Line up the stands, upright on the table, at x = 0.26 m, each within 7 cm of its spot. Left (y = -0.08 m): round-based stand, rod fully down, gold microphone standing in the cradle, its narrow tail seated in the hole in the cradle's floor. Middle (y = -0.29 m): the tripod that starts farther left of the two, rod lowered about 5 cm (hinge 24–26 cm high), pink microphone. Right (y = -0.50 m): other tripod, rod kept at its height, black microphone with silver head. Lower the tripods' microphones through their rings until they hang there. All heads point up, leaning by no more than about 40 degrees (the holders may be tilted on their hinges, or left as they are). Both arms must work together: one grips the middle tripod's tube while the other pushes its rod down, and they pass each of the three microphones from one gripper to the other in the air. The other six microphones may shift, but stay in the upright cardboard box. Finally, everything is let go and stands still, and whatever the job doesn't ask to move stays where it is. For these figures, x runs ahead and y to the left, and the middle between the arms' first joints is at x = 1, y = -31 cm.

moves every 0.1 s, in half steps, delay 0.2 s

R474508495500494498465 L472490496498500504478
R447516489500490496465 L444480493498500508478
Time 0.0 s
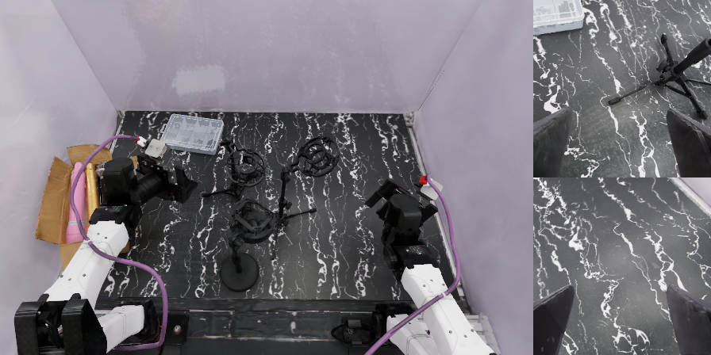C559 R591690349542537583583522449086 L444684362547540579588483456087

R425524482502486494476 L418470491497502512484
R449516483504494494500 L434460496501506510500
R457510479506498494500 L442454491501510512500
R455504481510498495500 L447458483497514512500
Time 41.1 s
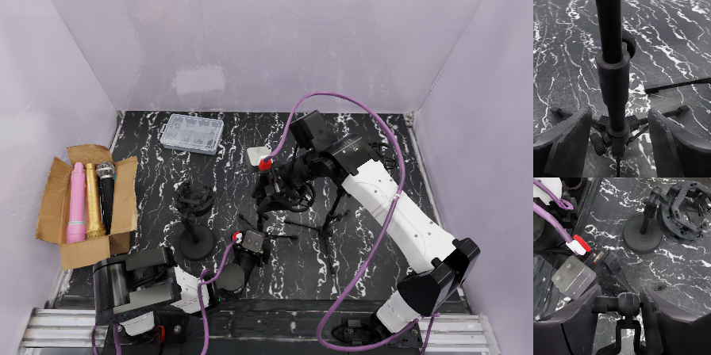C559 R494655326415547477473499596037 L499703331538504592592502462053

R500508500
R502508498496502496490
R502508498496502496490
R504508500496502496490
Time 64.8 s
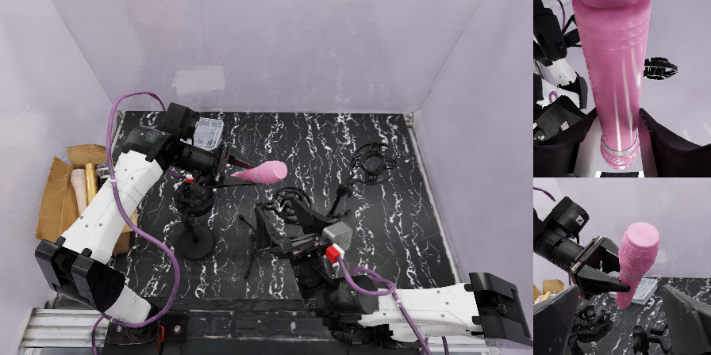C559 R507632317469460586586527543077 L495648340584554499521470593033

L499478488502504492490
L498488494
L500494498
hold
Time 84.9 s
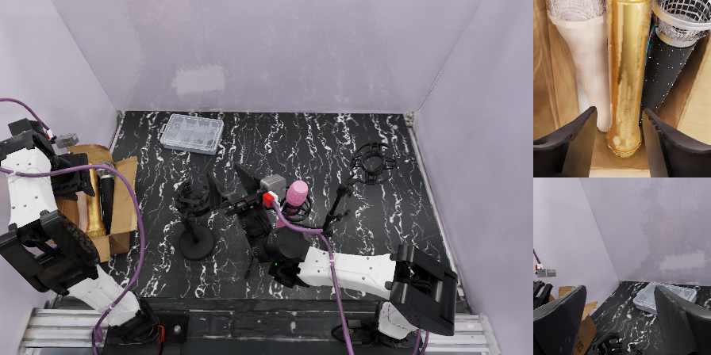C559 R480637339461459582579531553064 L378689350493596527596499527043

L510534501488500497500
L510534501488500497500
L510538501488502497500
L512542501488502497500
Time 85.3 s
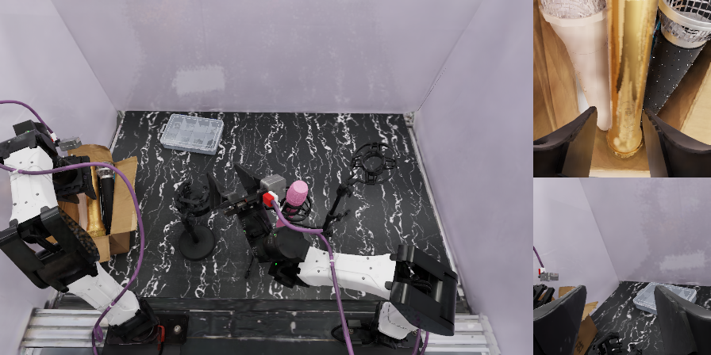C559 R480637339461459582579531553064 L378691349493597524596500527043

L512544501488502495500
L512546503490502495500
L510544503490502497500
L510540501490500497500
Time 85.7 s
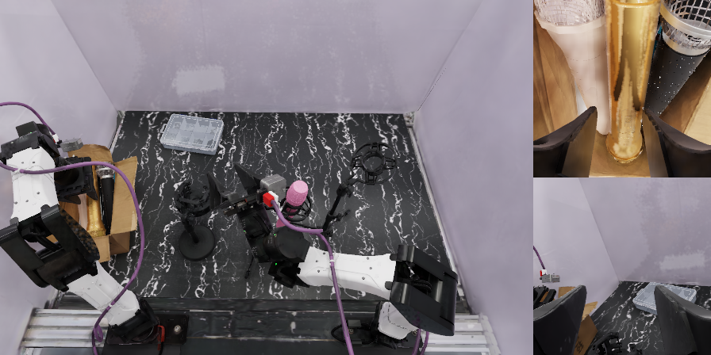C559 R480637339461459582579531553064 L378693350494597524596500527043

L510536501490500497500
L508530498490500499500
L508530498490500499500
L506530498490502499500
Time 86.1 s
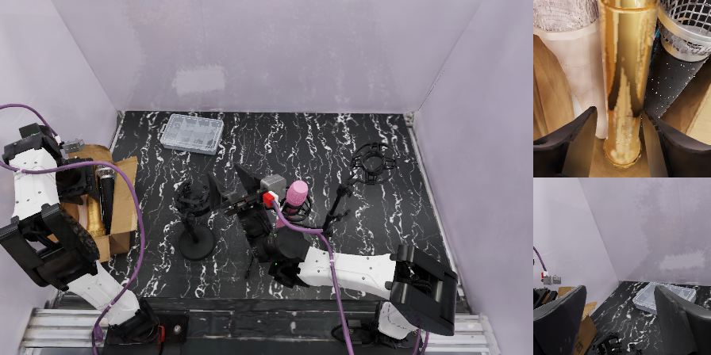C559 R480637339461459582579531553064 L378695350494597524596499527043

L506528498490502499500
L506524498492502498500
L506516496494500498500
L506504496
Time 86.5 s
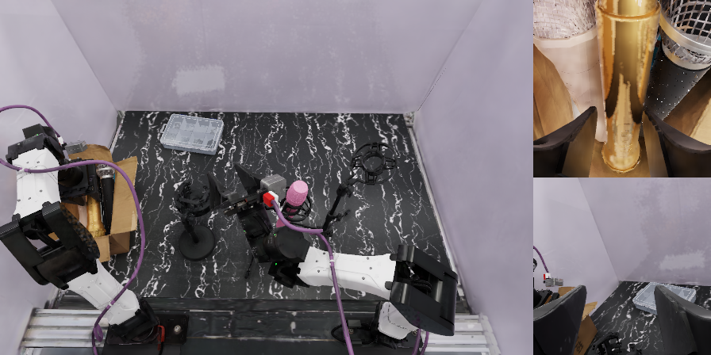C559 R480637339461459582579531553064 L378697350494597522596500527043

L504500498
L504500498
L504500498
hold
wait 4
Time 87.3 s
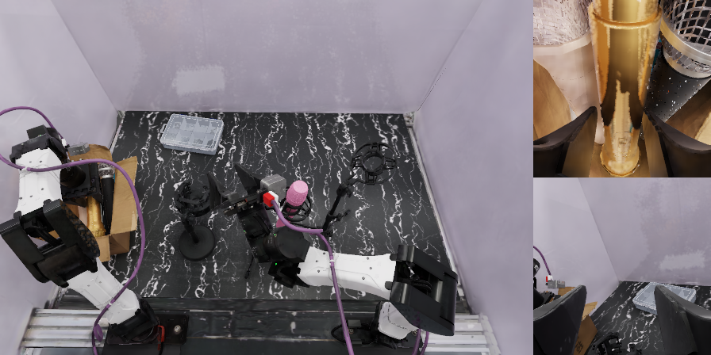C559 R480637339461459582579531553064 L379699350494598520596500527043

L504498498
L506494498
L506494498498500500460
L504494498500500500460
L500494498500500500468
L500494498500500500468
L500494498500500500468
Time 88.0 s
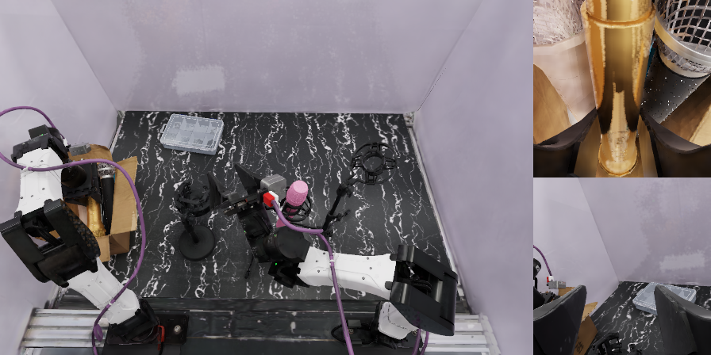C559 R480637339461459582579531553064 L379699350495598520596500527033

L498472498
L496452498
L494420498
L494400498
L508398494500494494490
L523406487501490488490
L551430479499478476490
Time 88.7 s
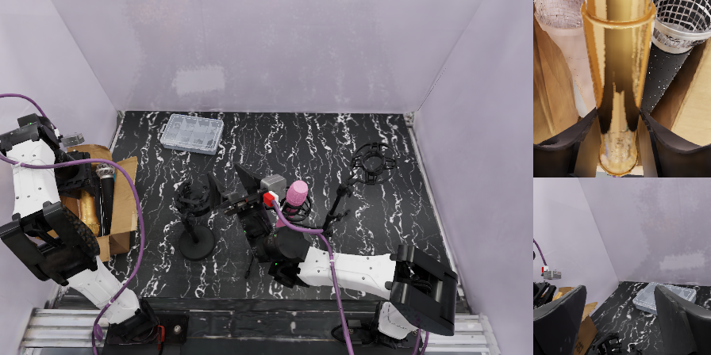C559 R480637339461459582579531553064 L379688351494597521596500527033

L573448476502472466490
L587464481502466458490
L593464487507462454490
L594460495511462455490
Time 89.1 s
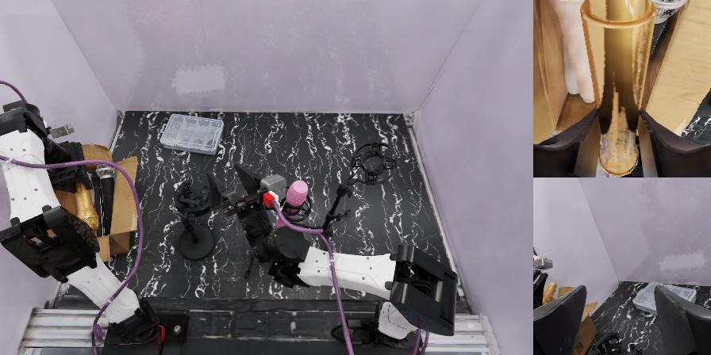C559 R480637339461459582579531553064 L382678349498598521594495534033

L594460497513462453490
L596462502511462453490
L596466508509464450490
L597466518507464448490
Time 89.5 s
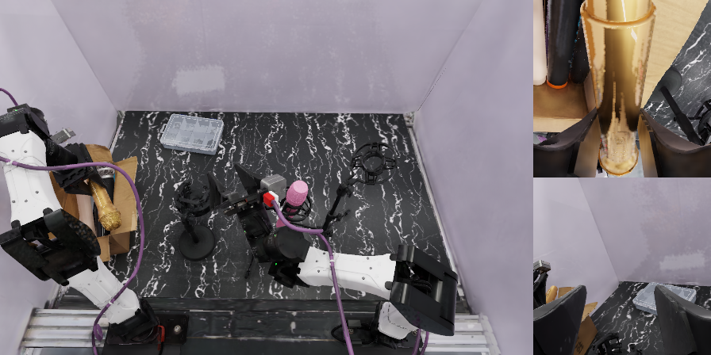C559 R480637339461459582579531553064 L393676348513597521583478551033

L597466524507466446490
L598458530505466446490
L602450536505466448490
L602440540503468450490
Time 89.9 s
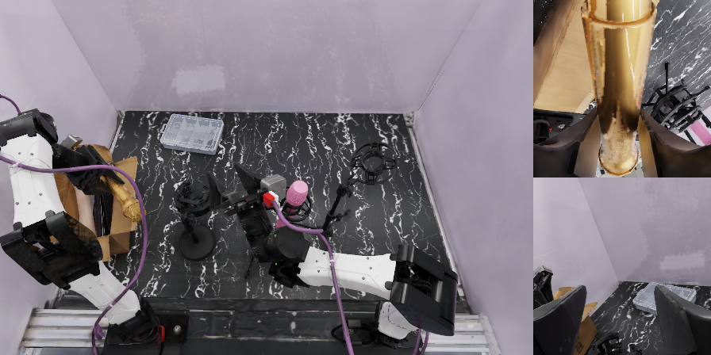C559 R480637339461459582579531553064 L407675349532592523564461566033

L602434540501470450490
L582438533502476458490
L580434531500478460490
L580428531498480462490
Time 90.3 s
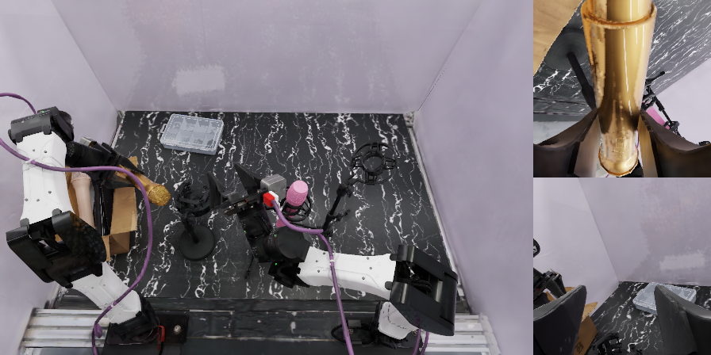C559 R480637339461459582579531553064 L421672353546585524545454576033

L582424531500482462490
L598410530496480458490
L611404524489480449490
L623394517485480445490
